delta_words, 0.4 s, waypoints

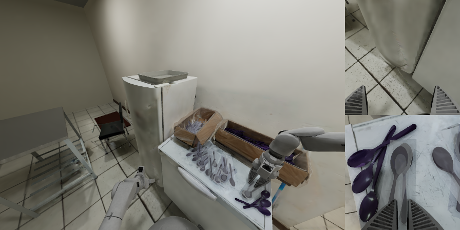R 487 645 281, -10 99 -10, -58 2 81, 18. L -200 840 387, 0 87 50, 100 0 0, 119. Base. Camera 663, 1 52 85, 100 -1 0

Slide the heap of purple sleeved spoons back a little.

R right 1 away 2 tipaway 0 close 11 L open 1 B500500500
